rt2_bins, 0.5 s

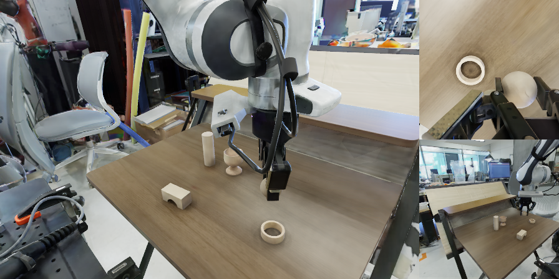R 632 -154 60, -1 1 -100, 70 71 1, 41. Camera 309 -370 355, 58 69 -44, 74 -67 -7

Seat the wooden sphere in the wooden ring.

0 114 112 127 128 128 128 253
